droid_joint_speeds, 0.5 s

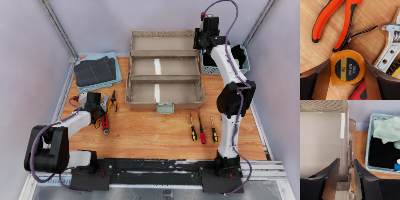R joints 9 127 129 -34 6 4, 606 -228 230, 84 1 -54, 2 -100 0, 26. L joints -4 77 29 -12 -28 -38, 264 345 19, 46 43 -78, 68 -74 -1, 56. Camera -114 12 854, 50 2 -86, 2 -100 -2

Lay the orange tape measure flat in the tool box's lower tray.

[0.00, 0.00, 0.00, 0.00, 0.00, 0.00, 0.70, -0.11, -0.28, 0.49, -0.89, -0.05, -0.10, 0.49]
